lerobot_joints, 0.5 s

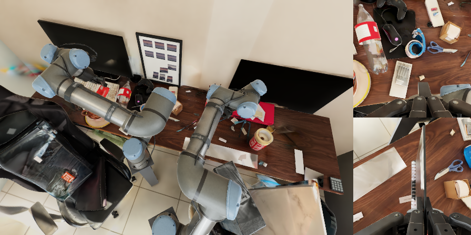R joints -52 -118 -59 -104 119 -162, 513 169 323, -42 28 -86, -19 90 39, 4. L joints 42 -69 -90 -127 70 89, 4 550 447, 44 4 -90, 65 -71 28, 0. Camera 77 -209 1194, 22 45 -86, 90 -45 0
{"right_j1.pos": -52.2, "right_j2.pos": -117.6, "right_j3.pos": -59.4, "right_j4.pos": -103.7, "right_j5.pos": 118.9, "right_j6.pos": -161.7, "right_grip.pos": 5, "left_j1.pos": 42.2, "left_j2.pos": -68.8, "left_j3.pos": -89.7, "left_j4.pos": -127.5, "left_j5.pos": 69.8, "left_j6.pos": 88.9, "left_grip.pos": 0}

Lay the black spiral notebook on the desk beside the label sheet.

{"right_j1.pos": -45.8, "right_j2.pos": -120.8, "right_j3.pos": -60.2, "right_j4.pos": -117.0, "right_j5.pos": 124.8, "right_j6.pos": -192.4, "right_grip.pos": 0, "left_j1.pos": 42.2, "left_j2.pos": -68.8, "left_j3.pos": -89.7, "left_j4.pos": -127.5, "left_j5.pos": 69.8, "left_j6.pos": 88.9, "left_grip.pos": 0}
